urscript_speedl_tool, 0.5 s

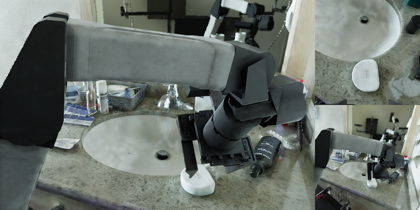R 102 323 398, -11 78 62, 99 0 17, 74. Camera 404, 0 41 91, 100 0 0

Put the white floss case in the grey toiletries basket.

speedl(in_tool([-0.033, 0.004, 0.001, 0.03, 0.07, -0.03]), a=5)
rq_move(1)
